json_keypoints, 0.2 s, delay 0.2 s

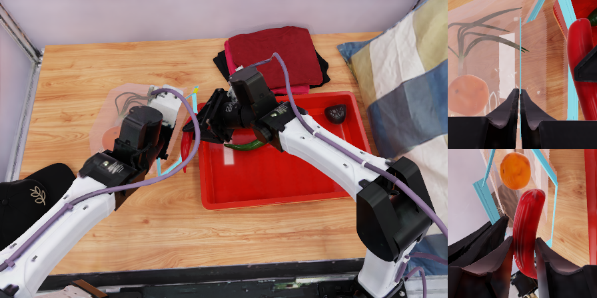R 371 71 166, 32 76 -57, -23 -52 -82, 23. L 368 147 166, 79 -16 -59, -34 -92 -21, 2. Camera 11 17 866, 40 -2 -92, -5 -100 0
{"right": {"points": [332.2, -20.0, 233.9, 375.5, 82.1, 183.4, 365.5, 60.1, 148.3]}, "left": {"points": [273.2, 165.6, 237.3, 364.3, 136.8, 163.9, 371.6, 156.5, 168.4]}}

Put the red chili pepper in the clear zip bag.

{"right": {"points": [345.2, 18.5, 215.6, 389.9, 121.7, 169.9, 383.1, 103.8, 138.0]}, "left": {"points": [273.3, 165.5, 237.5, 364.6, 137.5, 164.2, 371.5, 155.8, 168.4]}}
